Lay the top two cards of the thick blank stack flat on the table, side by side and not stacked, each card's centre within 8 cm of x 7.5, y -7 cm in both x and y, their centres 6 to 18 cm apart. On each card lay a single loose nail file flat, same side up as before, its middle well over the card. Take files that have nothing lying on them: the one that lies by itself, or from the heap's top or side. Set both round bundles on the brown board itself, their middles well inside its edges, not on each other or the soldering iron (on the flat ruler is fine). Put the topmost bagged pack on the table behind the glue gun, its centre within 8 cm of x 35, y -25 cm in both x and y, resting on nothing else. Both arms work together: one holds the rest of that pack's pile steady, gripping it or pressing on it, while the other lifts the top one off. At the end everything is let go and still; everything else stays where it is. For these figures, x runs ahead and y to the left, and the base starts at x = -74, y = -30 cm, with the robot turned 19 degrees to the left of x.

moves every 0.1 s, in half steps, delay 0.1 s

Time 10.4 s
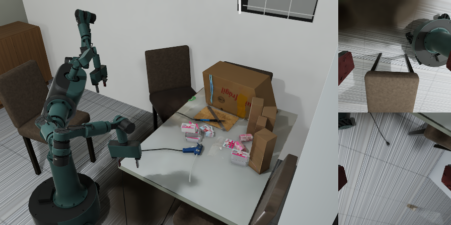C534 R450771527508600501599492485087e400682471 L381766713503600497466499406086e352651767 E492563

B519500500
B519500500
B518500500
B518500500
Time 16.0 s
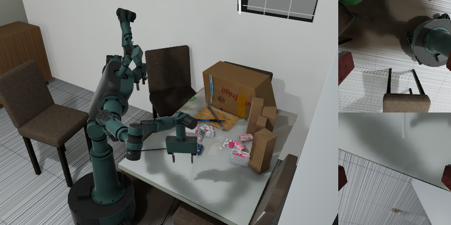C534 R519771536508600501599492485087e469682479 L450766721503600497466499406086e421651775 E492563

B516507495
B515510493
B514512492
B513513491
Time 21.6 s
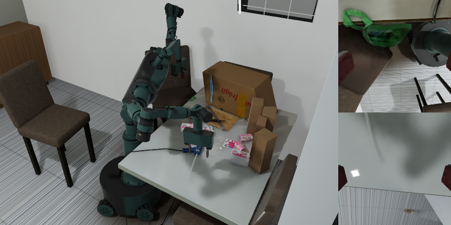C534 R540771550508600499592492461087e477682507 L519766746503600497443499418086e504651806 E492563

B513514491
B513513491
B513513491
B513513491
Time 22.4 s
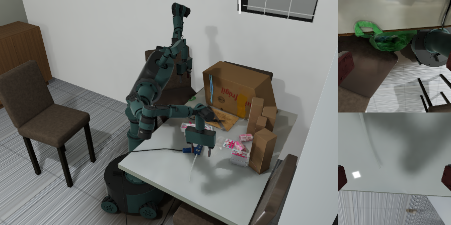C534 R543771551508600499590492458087e479682511 L529766748502600496441499420086e515651808 E492563

hold
hold
hold
hold
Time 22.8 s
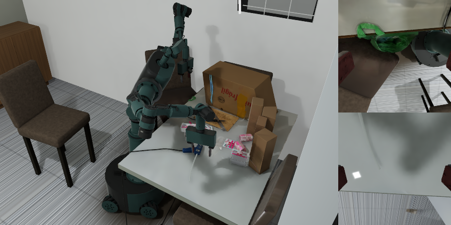C534 R543771551508600499590492458087e480682512 L530766749502600496440499420086e518650806 E492563

hold
R496502520500504500493 L506502477501498502492
R493504540500508500493 L511504455501496504492
R491502559501516498500 L518508434500494506500
R486502571503524497500 L521510418500490508500
R482504587504530499500 L525514403500486513500e580518411
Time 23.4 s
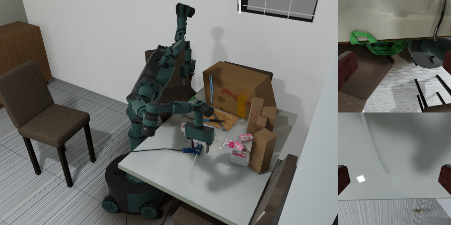C534 R541772564509600500584492446081e485678516 L534767735499600497445496417080e526650793 E492563

R481504598504536499500 L529514389498484515500e594536415
R480504606503540497500 L529516383499484517500
R479506611503544497500 L529516381499482517500
R477506611504544499500 L529516381499482517500
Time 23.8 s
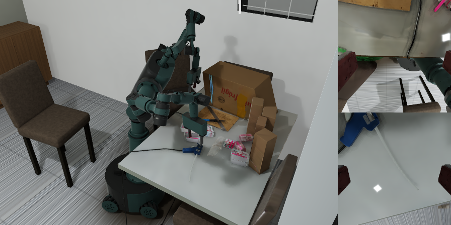C534 R537773586511599499560493421080e497671529 L541770709488599493457489410079e542657773 E492563

R477506611504544499500 L529518381499482517500e576578427
R480508606503544497500 L529520383497480518500e577590435
R479508604503542497500 L528520383497482518500
R481508596503538497500 L525518388499482517500
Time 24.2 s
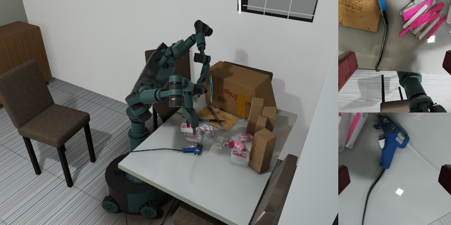C534 R532774607511599499532496405080e509662549 L548772686479597489471483406079e554670759 E492563

R483510589503538497500 L522520393499484517500e533588429
R485512582504536499500 L517520405498486515500e530592439
R487512575502532499500 L516520414498486513500
R487512567501528498500 L514520423499488511500
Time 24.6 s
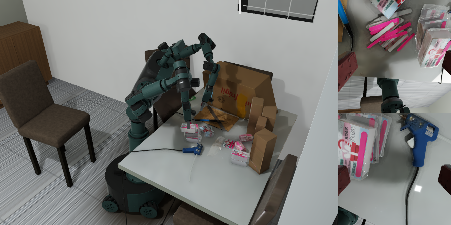C534 R528777628512599498499498400080e514657574 L554776661469594484487479403079e560690741 E492563

R487514560501526498500 L510520430499488511500e500578446
R490516551502524499500 L507520439499490511500e501580454
R492516544502520499500 L503522449498492509500
R495520533502514499500 L498524459500494506500
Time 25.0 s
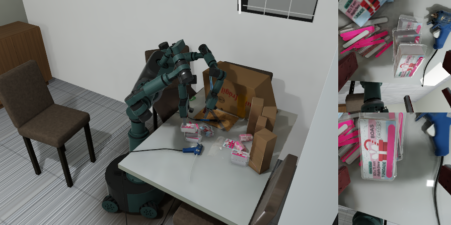C534 R526780639512599497480499402080e514656589 L557780648464591480496477403079e559703730 E492563

R499522523502510499500 L497524468
R499514511 L495514485e496530487
R501504502 L497504497e505516503
hold
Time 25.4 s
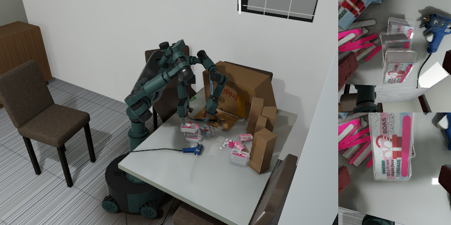C534 R526783643513599497476500403080e514657595 L556783644463591480497477403079e557710725 E492563

hold
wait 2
R502516501 L489522497
R507530502 L477542494
R507538502 L470556492499502502500
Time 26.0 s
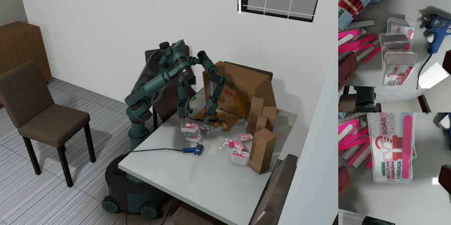C534 R527786643513599497476501403080e516659597 L554787643463590480497477403079e557712725 E492563

R507542502 L468564491
R507540502 L470560490498502501500
R506536500 L472554492
R504530499 L479546492
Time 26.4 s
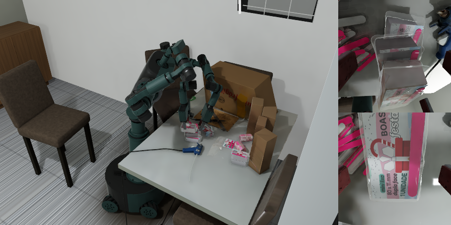C534 R528794643513599497476501403080e519663602 L548800641462590479496476403079e557717724 E492563

R502526499 L483538491
R502520499 L486528494
R502516499 L488522495
R502508499 L495512497
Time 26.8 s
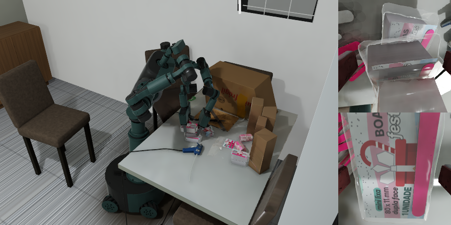C534 R529799643513599497476500403080e520665605 L544807639461590479496476403079e555721722 E492563

hold
hold
hold
hold
R500500500499498498460 L500500500500502500467
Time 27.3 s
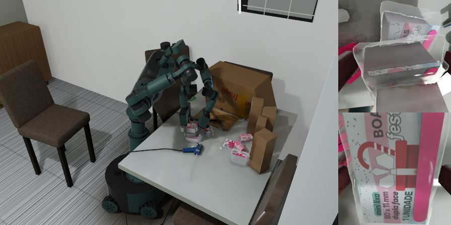C534 R529799643513599497476500403080e520666605 L544807639461590479496476403079e555722722 E492563

R500500500499498498460 L500500500500502500467
R500500500500500500471 L500500500500500500482
R500500500500500500487 L500500500500500500489
R500500500500500500489 L500500500500500500490
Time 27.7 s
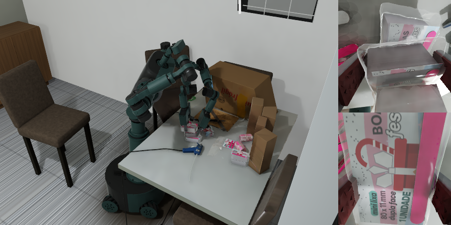C534 R529799643513599497476501403047e520666605 L545807639461590479496476403057e555722722 E492563

R500500500500500500489 L500500500500500500490
R500500500500500500489
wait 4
R498488501
R496474499
R491458498
R487448498
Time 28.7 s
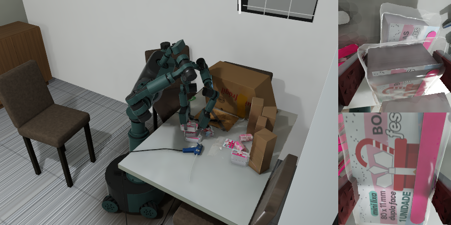C534 R528794642513599497476500403047e518663602 L545807639461590479496476403057e555722722 E492563

R480462468
R473480437500498500490
R486494412501494502490
R501500398502492501490
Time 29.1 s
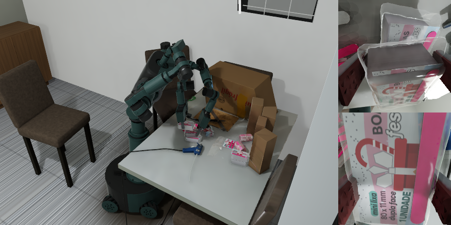C534 R524789631513599498479500402047e514657590 L545807639461590479496476403057e555722722 E492563

R517510390503492503490
R532516390503492503490
R545520393503492503490
R553522398503490503490
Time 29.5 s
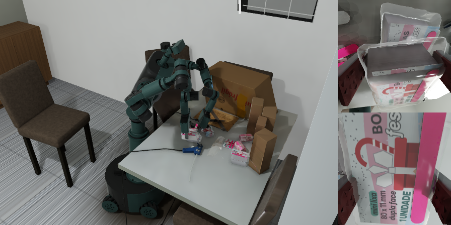C534 R530791608511599501487502401047e514660566 L545807639461590479496476403057e555722722 E492563

R558526409503492503490
R559528420503492503490
R560528430503492503490
R563528439503494503490
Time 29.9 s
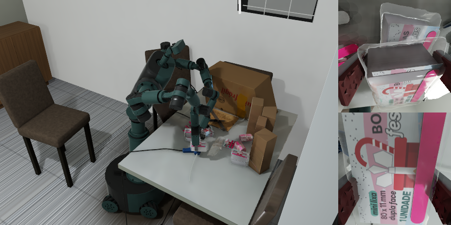C534 R544797589509600503496503400047e515672544 L545807639461590479495476403057e555722722 E492563

R563530452501496504490
R562530463501496504490
R558528476503494503490
R557528483
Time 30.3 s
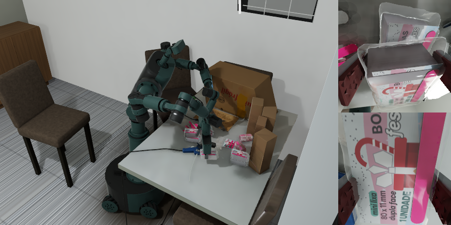C534 R558803581506600505501505400047e517683536 L544807639461590479495476403057e555722722 E492563

R551524497501498502490
R547522504
R537522512
R529524514
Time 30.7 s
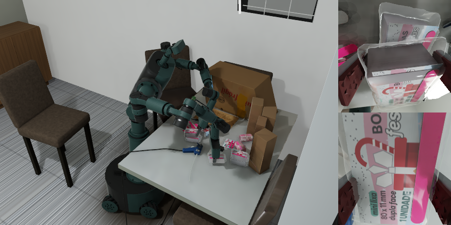C534 R568808580506600505501505400047e523690537 L544807639461590479495476403057e555722722 E492563

R516524510
R507524504
R503520503
R501514502
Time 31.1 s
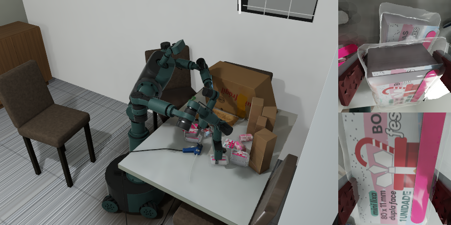C534 R570813582505600505501505400047e526693539 L544807639461590479495476403057e555722722 E492563

R500508500
hold
hold
hold
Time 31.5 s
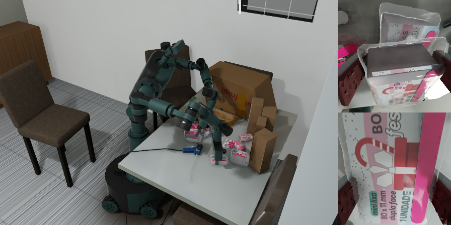C534 R570814583506600506501505400047e527694540 L544807639461590479495476403057e555722722 E492563

R500500500500498500524 L500500500500500500522
R500498500500498500524 L500500500500500500522
R500488500500500500512 L505484503500500500510
R499480498 L512470507
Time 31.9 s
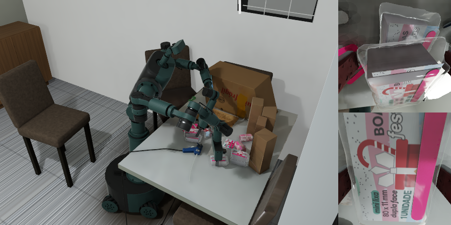C534 R570814582505600505502505400070e526693539 L545806639462590479495476403078e556721722 E492563

R498468499 L522454510
R498458499 L527440515
R510454514501498496500 L521432542501504496500
R522454525502496491500 L512430567502508491500
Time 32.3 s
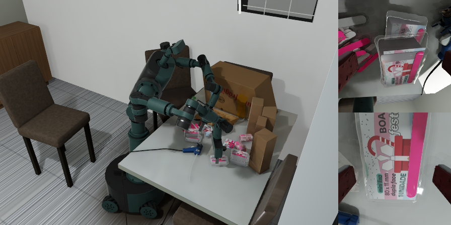C534 R571806582506600505502505400070e525690540 L549795645462590481494477403078e559712729 E492563

R536464543500496485500 L501436598502512487500
R549472558500494481500 L487444623502516485500
R557476570500492479500 L483448635501518483500
R561480576499492477500 L482450639502520480500
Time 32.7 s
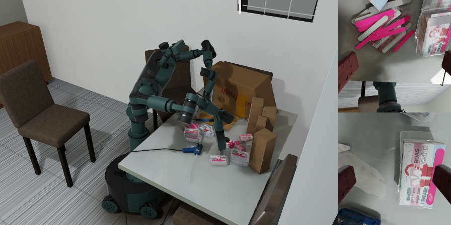C534 R579800593517598506505505400070e526686545 L546784666468594486482479404078e565696746 E492563

R560482574500492479500 L479452638502520480500
R557486570500492481500 L477454637500518481500
R556490567500492479500 L477458630501518483500
R553492563500494481500 L480462625501516483500
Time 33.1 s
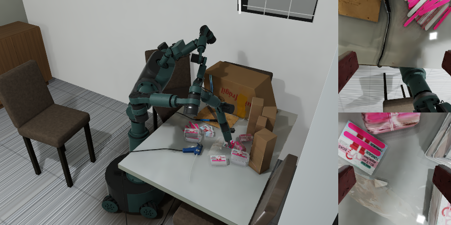C534 R592796608533594508511505401070e531683558 L540774696480598492465485408078e563679770 E492563

R549494558499494484500 L481466617501514483500e459452600
R546496555499494484500 L481470608502516485500e456460595
R542498550500494485500 L482476598502514487500
R541500544500494487500 L484478591500512487500
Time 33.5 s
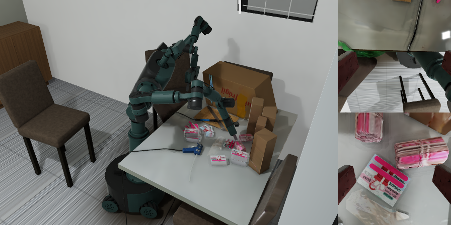C534 R603794621545589510515503401070e534683571 L536768721490599495452491413078e555671792 E492563

R538504541501496489500 L485482582501512489500
R534504538499496490500 L487486573501510489500
R531506532500496492500 L486492565502508491500
R529510527500496492500 L488496558500508492500
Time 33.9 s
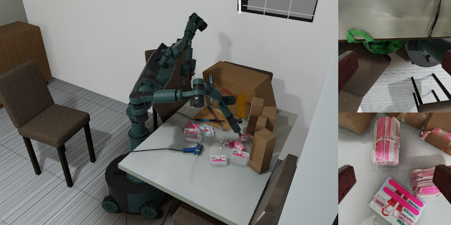C534 R611795629552585511518502402070e537686579 L532764739498600497445496417078e547671809 E492563

R525514520498498494500 L491506547500508494500
R520514517 L495512537501506496500
R509508510 L496508520
hold
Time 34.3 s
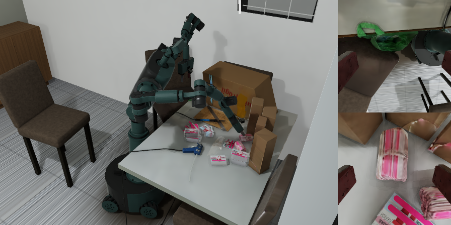C534 R616798633554583511519501402070e539690584 L530766749502600498440499420078e543674818 E492563

hold
hold
R511514501501504498500
R523528506501508498500
R529538506500510500500
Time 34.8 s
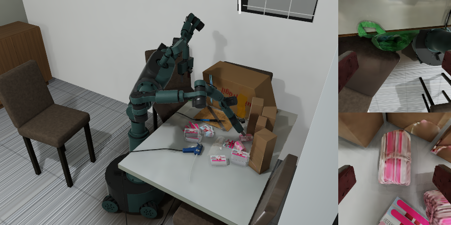C534 R618799634555583511517502401070e540692586 L529766749502600498440499420078e543674819 E492563

R530542508500512500500
R525538507
R523534506
R520530502
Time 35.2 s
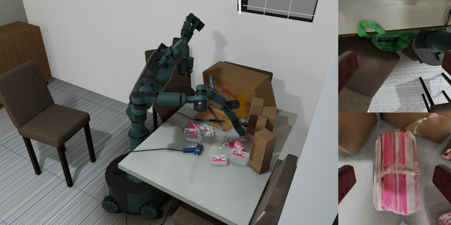C534 R625809635556582507511501401070e543703591 L529766749502600498440499420078e543674819 E492563

R518526503
R513522502
R509516502
R504508501
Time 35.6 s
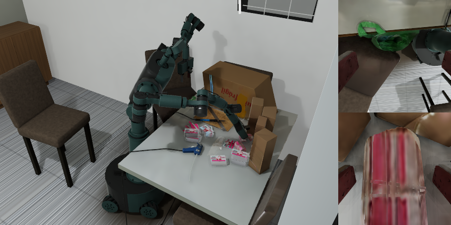C534 R628813635556582507511501401070e544709591 L529766749502600498440499420078e543674819 E492563

hold
hold
hold
R500500500500500500464
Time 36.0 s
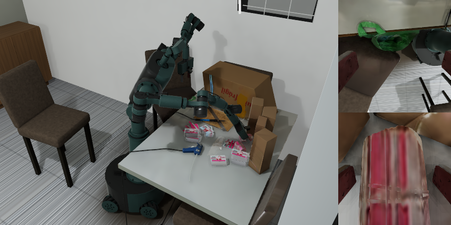C534 R628814635556582507511501401070e544710591 L529766749502600498440499420078e543674819 E492563

R500500500500500500464
R500500500500500500479
R500500500500500500488
R500500500500500500488
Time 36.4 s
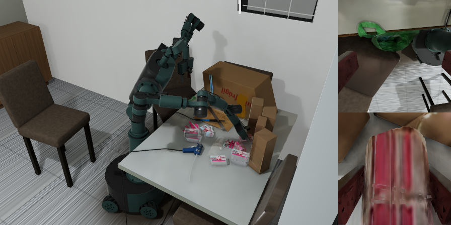C534 R628814635556582507511501401046e544709591 L529766749502600498440499420078e543674819 E492563

R500500500500500500488
R494482500
R487464500
R487456500498498501490
R489456499
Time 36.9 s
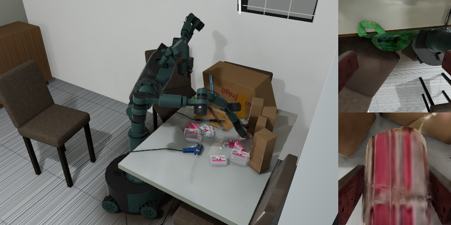C534 R626808636555583507512500401046e543705591 L529766749502600498440499420078e543674819 E492563

R494474500
R498494499
hold
hold
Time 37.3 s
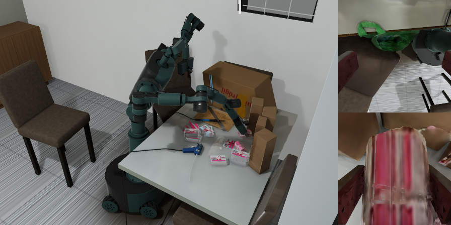C534 R625804636556583507512500401046e542701590 L529766749502600498440499420078e543674819 E492563

hold
R483498512
R463498522501496502490
R452492542500488500490
R448488555500486500490
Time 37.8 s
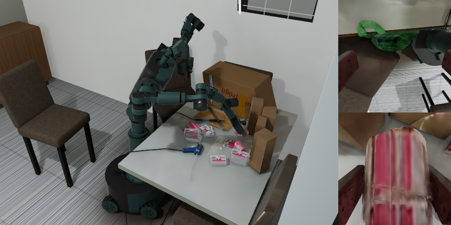C534 R618804640554583509515501401046e541697593 L529766749502600498440499420078e543674819 E492563

R442486576500478500490
R437484590500474500490
R437484603500470500490
R442484612500468500490
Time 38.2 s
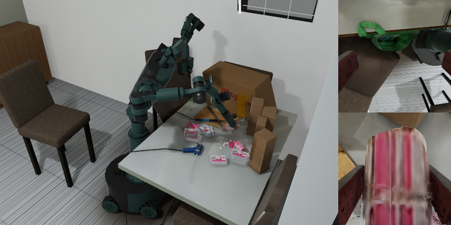C534 R605801659552584519533501406046e538693599 L529766749502600498440499420078e543674819 E492563

R448488610500468500490
R453490606500468500490
R461494600500472500490
R466500594502474501490
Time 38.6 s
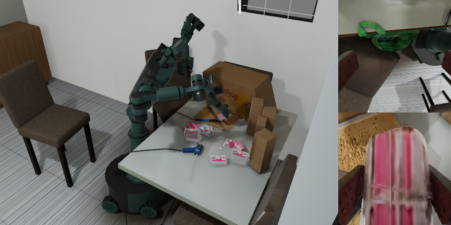C534 R595798682546583531555500416046e538695606 L529766749502600498440499420078e543674819 E492563

R474506587502476501490
R481510581500480500490
R490518570500482500490
R498524561501484502490
